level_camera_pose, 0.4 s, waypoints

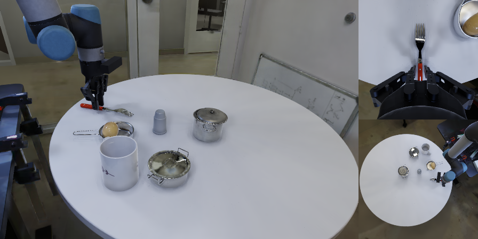R -254 399 743, 0 100 1, -24 1 -97, 25. Camera 428, 3 52 86, 100 -6 0
R436600436500600501476501403025

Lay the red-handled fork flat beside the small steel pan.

R436594436500600501476501403051
